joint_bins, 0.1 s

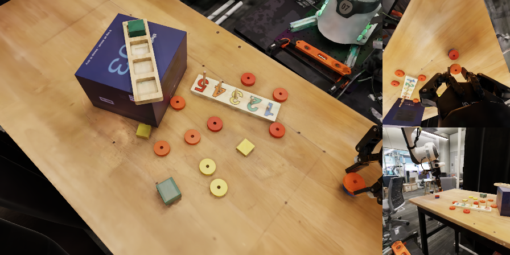R joints 17 13 17 -121 -23 136 86, 507 303 72, 17 -11 -98, 59 81 1, 35. Camera 830 208 556, -30 -35 -89, -75 66 0

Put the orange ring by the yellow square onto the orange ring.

130 130 128 128 127 129 132 0
